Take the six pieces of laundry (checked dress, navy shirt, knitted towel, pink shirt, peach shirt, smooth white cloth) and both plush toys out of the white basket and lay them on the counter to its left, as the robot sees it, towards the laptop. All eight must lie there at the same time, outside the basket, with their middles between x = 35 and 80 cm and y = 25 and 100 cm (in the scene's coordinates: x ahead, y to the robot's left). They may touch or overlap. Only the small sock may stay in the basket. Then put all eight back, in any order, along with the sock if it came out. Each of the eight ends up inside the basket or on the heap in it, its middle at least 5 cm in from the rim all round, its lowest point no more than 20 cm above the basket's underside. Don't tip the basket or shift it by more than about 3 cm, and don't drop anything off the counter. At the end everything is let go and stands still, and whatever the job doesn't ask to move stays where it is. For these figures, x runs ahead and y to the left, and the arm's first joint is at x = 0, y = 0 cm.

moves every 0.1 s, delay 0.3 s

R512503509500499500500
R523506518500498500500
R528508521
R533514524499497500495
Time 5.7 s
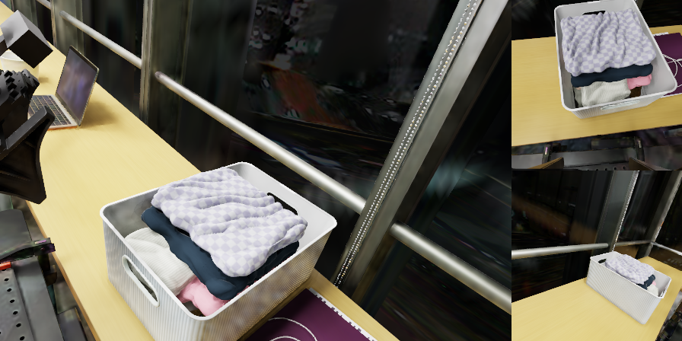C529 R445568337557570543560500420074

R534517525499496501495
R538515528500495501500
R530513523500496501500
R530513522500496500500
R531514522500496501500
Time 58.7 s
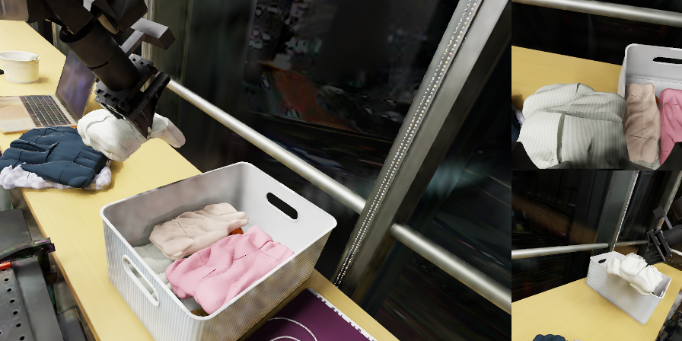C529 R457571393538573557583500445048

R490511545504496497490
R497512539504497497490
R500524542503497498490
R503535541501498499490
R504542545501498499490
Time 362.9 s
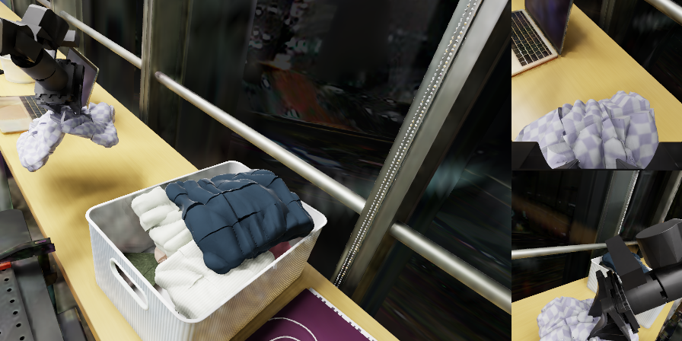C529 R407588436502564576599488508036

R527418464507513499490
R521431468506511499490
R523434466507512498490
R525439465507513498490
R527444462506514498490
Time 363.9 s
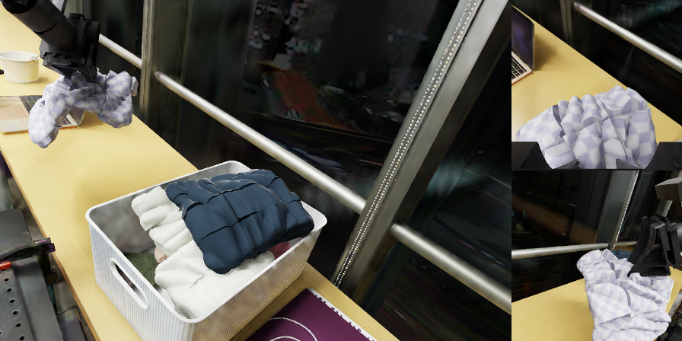C529 R425562420517561577598489487035

R526470462503513498490
R525475462502513499490
R529478460502514499490
R525478466503513499490
R526478464503514499490
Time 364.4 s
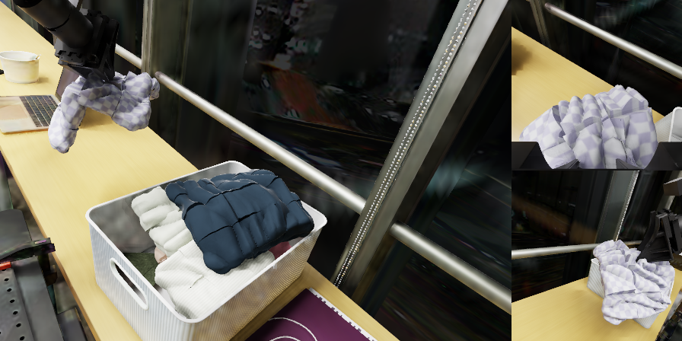C529 R437558411527561575596489475035

R526475464503514498490
R529474462504514498490
R524473467504512497490
R525473465504513497490
R525473466504513497490
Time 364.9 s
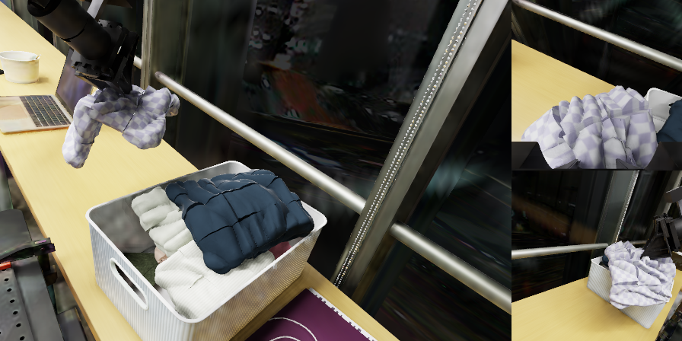C529 R450560401535562570592490462035

R528474463503514497490
R523474468503513497490
R524474467503513497490
R525474467503513497490
R529474465503514497490
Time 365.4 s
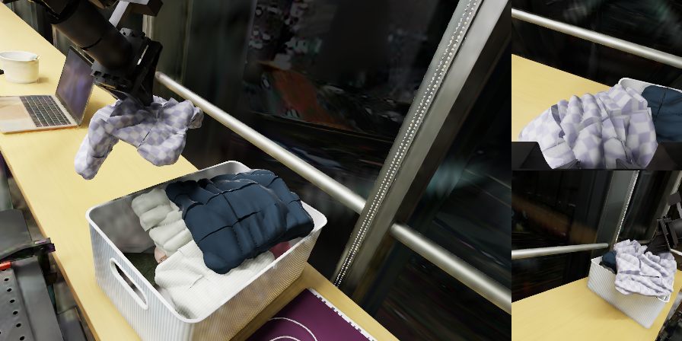C529 R463560391544562564586490450035

R524474469503513497490
R526475470503513497490
R527479471502513498490
R531483469502514499490
R526488474501513499490
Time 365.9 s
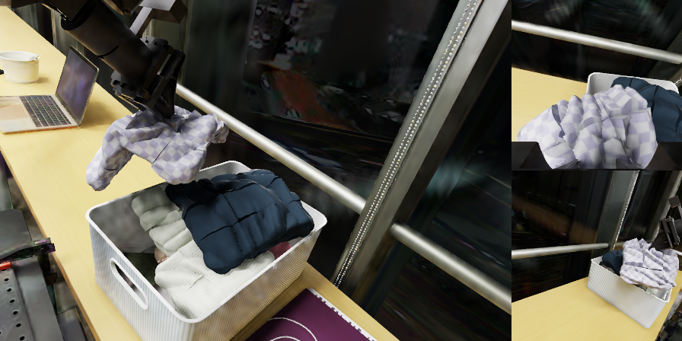C529 R474558381552562559579490440035

R527498472499513501490
R527503472498513502490
R531504470498514503490
R524500473498513502490
R520507475497511504490
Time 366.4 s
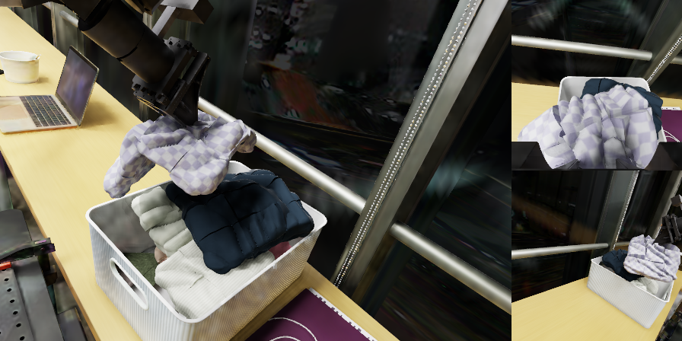C529 R486557373559561553572490431035

R515516478495510506490
R515524479494510508490
R510520481495508507490
R505525482495507506490
R501524485497506504490
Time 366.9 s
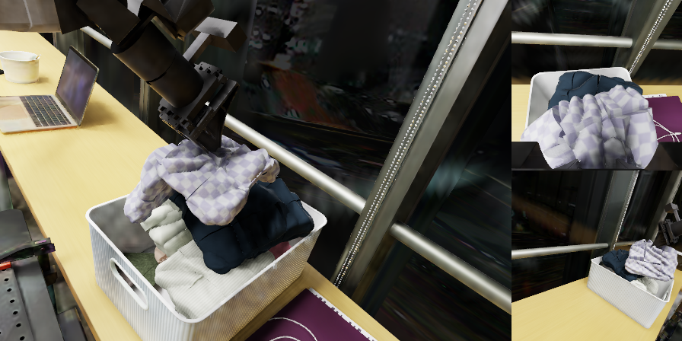C529 R497564365561566544565491424035

R500526489497505503490
R502520492498505502490
R505506496501505497490
R506502499503504495490
R503505499502503496490
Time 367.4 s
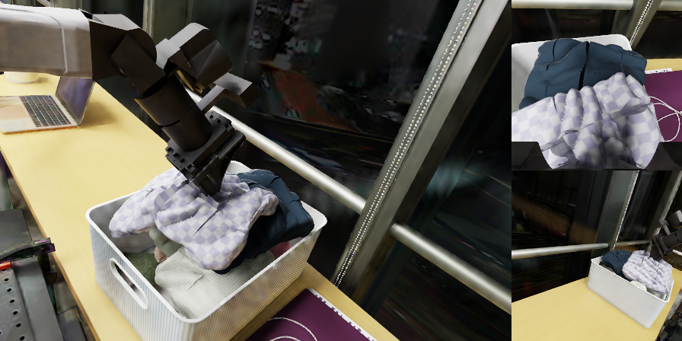C529 R497580360554576536563492422035

R501498499502503496490
R500491500503503496490
R499493499503502496490
R498495499502502497490
R498497499502502498490
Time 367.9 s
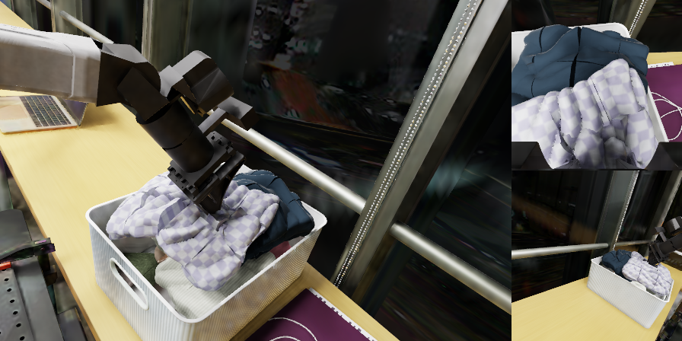C529 R499586360555575535562491422035

R498499499501503498490
R497498498501503498490
R497497498
R496497498
R496497499
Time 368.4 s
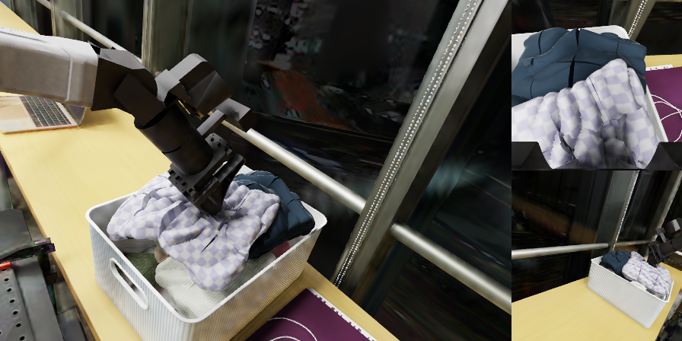C529 R499587360557574536561491422035

R496497499
R496497498
R496497498
R496497498
R497497498
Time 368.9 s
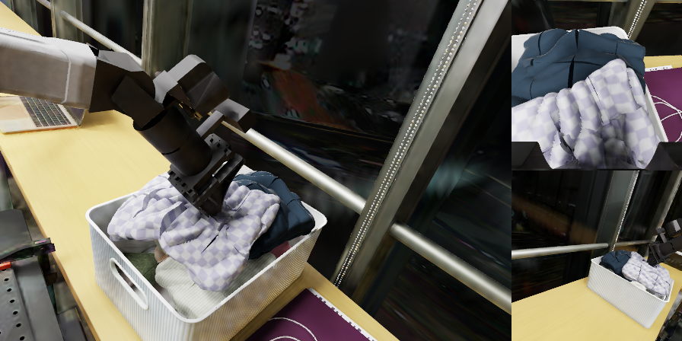C529 R499587360558573537561491421035

R497497498
R498497497
R498497497
R498497497
R498497497499500501525
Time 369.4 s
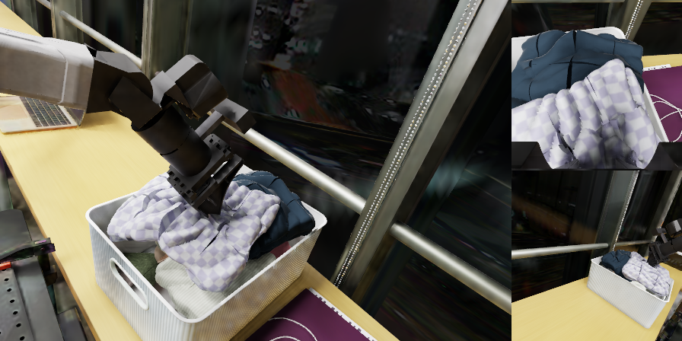C529 R499587360559572536559492420035

R498498498499500501525
R498498498499500501524
R498497502
R500495504
R501494505502498499500
R502494504502498498500
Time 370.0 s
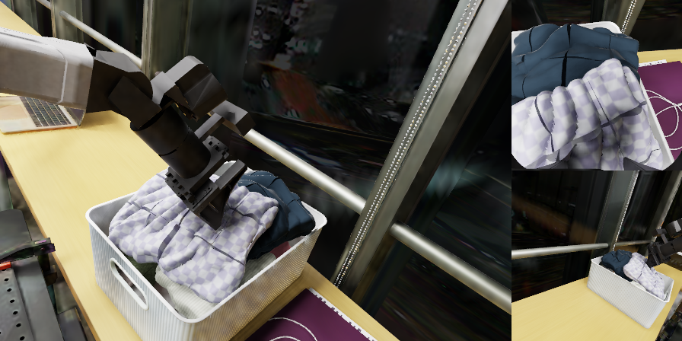C529 R499587358558574533558490419060

R494484500502498498500
R487475495502498498500
R477465489
R469463484
R467468475499502505500
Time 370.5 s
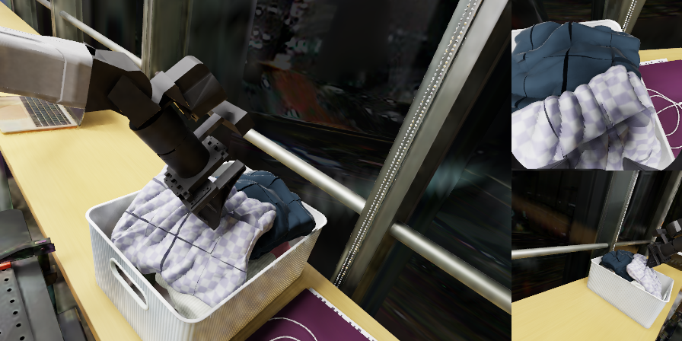C529 R498585358559574534558491419060

R467475468497505511500
R466489467496507515508
R468496468497508516508
R470499468498508514505
R475497473499507512500
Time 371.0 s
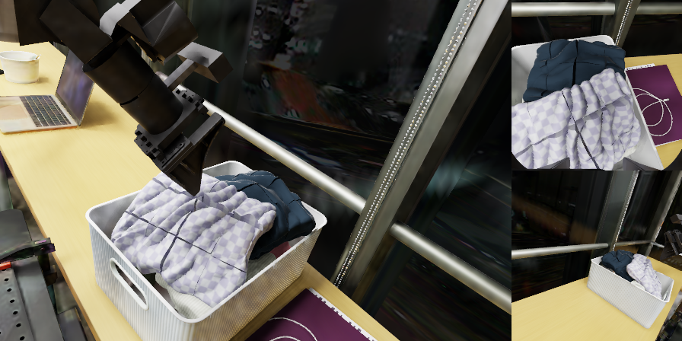C529 R487568351559574534557492418063

R481496480499506508500
R484498485500505507505
R487499489500504505505
R490499490500504504500
R491499490500504504500
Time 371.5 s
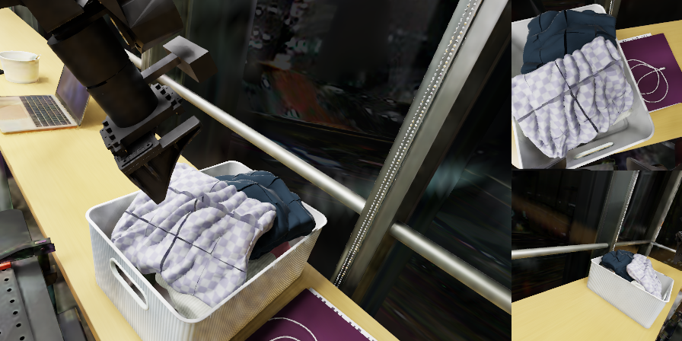C529 R478566342551582527552496415070

R492501490500503504500
R492502489500503504500
R492502489500504504500
R494503491500503503500
R496505493500503503500
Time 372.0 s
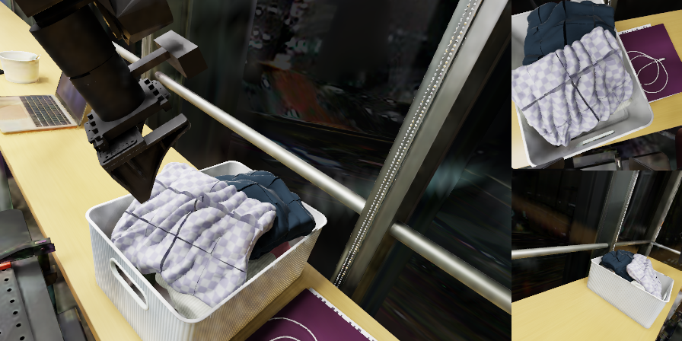C529 R474565340549583526551497414073

R498508495500502503500
R498509495500502503500
R499510495500502504500
R499509495500502503500
R500507496500502503500
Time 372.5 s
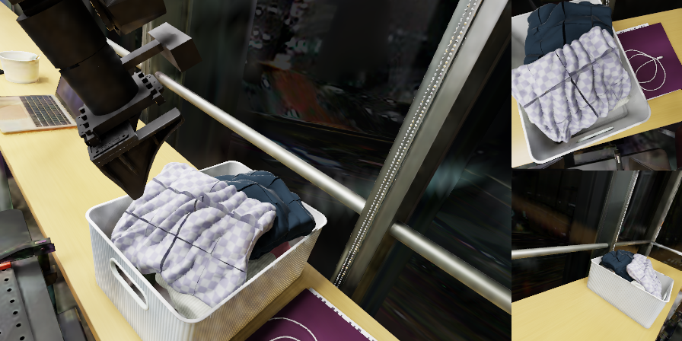C529 R473563339549583526550498413073

R500506498
R500503500
R500502501
R500502501
R500502500
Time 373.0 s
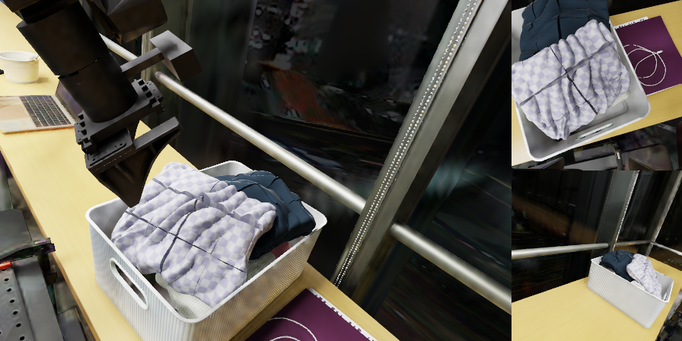C529 R473565337547584525548499412073

R501502500
R501502500
R501502500
R501502500
R501502500
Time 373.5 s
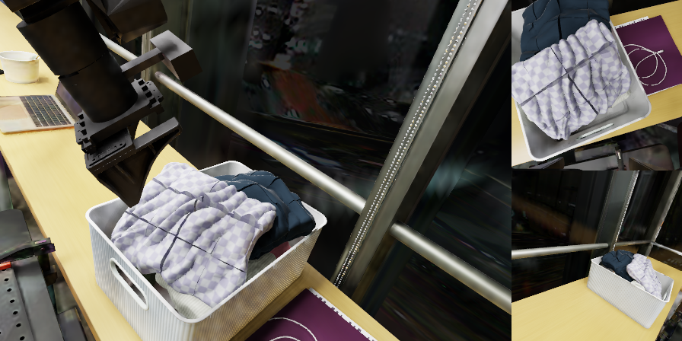C529 R473565337547584525548500412073

R501502500
R501502500
R501502500
R501502500
hold
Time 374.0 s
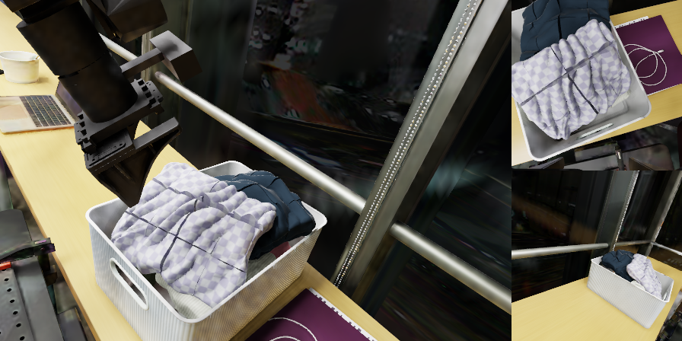C529 R473565337547584525548500412073

hold
hold
hold
hold
hold
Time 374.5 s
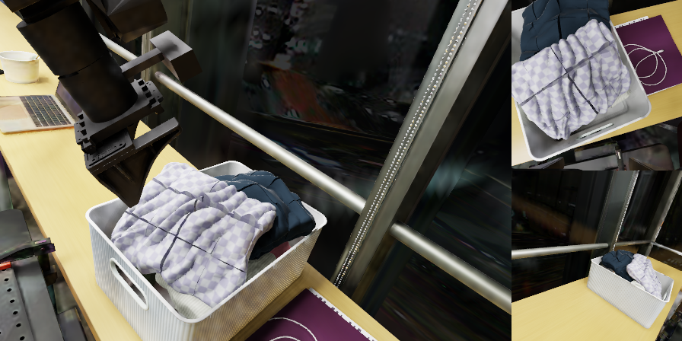C529 R473565337547584525548500412073

done
